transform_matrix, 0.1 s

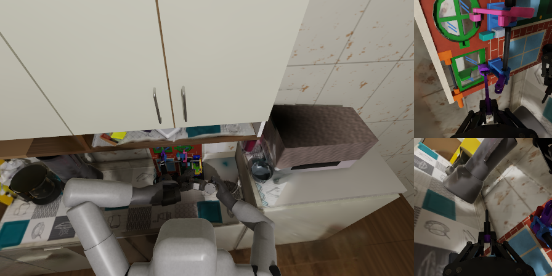R 486 172 192, 20 98 -3, 75 -13 65, 9. L 500 170 324, 86 29 -42, -43 -3 -90, 9. Camera -78 -32 1231, 63 -2 -77, -1 -100 2
right matrix: -0.634 0.747 0.199 0.486 0.150 -0.133 0.980 0.172 0.758 0.651 -0.028 0.192; gripper: 0.009
left matrix: 0.270 -0.435 0.859 0.500 -0.957 -0.028 0.287 0.170 -0.101 -0.900 -0.424 0.324; gripper: 0.009

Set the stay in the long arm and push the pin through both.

right matrix: -0.635 0.746 0.198 0.486 0.150 -0.132 0.980 0.172 0.757 0.652 -0.029 0.192; gripper: 0.000
left matrix: 0.268 -0.431 0.861 0.503 -0.958 -0.023 0.287 0.173 -0.104 -0.902 -0.419 0.324; gripper: 0.000
